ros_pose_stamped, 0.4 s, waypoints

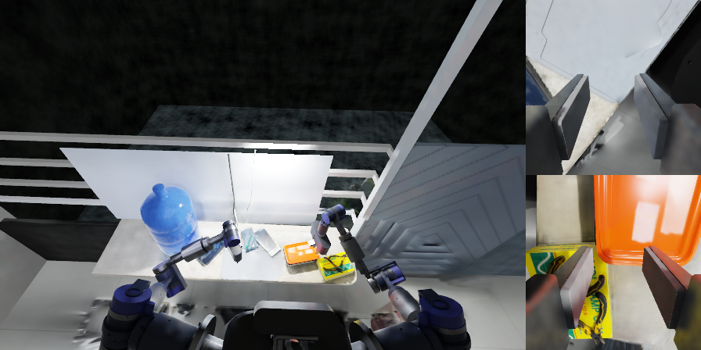R 499 -237 147, -2 0 -100, 97 25 -2, 34. L 436 222 162, 0 1 -100, -84 -55 -1, 30. Camera -116 64 1354, 70 1 -71, 3 -100 1
right_pose: {position: {x: 0.4986, y: -0.2373, z: 0.1472}, orientation: {x: -0.612, y: -0.791, z: 0.007, w: 0.005}}
right_gripper: {position: 0.0339}
left_pose: {position: {x: 0.4361, y: 0.2220, z: 0.1619}, orientation: {x: -0.879, y: 0.477, z: 0.000, w: 0.004}}
left_gripper: {position: 0.0303}

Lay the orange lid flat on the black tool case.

right_pose: {position: {x: 0.4621, y: -0.2850, z: 0.1599}, orientation: {x: -0.615, y: -0.788, z: 0.002, w: -0.001}}
right_gripper: {position: 0.0341}
left_pose: {position: {x: 0.4362, y: 0.2219, z: 0.1620}, orientation: {x: -0.879, y: 0.477, z: 0.000, w: 0.004}}
left_gripper: {position: 0.0299}
